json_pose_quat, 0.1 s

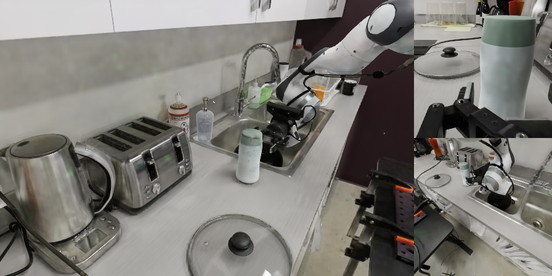R 545 -114 282, 13 99 -8, 99 -13 1, 87. Camera 296 624 703, 47 -75 -46, -84 -54 2
{"arm": {"position": [0.545, -0.114, 0.282], "rotation": [0.446, -0.550, -0.488, -0.511], "gripper": 0.087}}

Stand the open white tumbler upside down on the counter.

{"arm": {"position": [0.542, -0.124, 0.312], "rotation": [0.451, -0.547, -0.489, -0.509], "gripper": 0.088}}
